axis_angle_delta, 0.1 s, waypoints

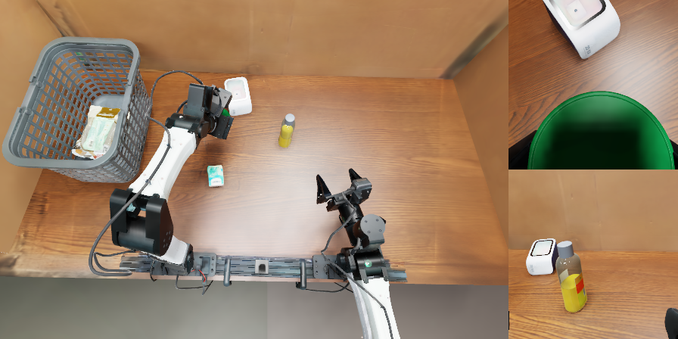R 241 -196 198, 97 26 -4, 25 -96 -12, 98. L 423 151 191, 58 -19 -79, -40 -91 -7, 67. Camera -41 38 943, 37 0 -93, 2 -100 1

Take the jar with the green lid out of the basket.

right position: 0.0 0.0 0.0; rotation: 0.20 -0.98 -0.03 0.1
left position: 1.2 -5.2 -3.1; rotation: -0.56 -0.11 -0.82 4.6; gripper: 6.0
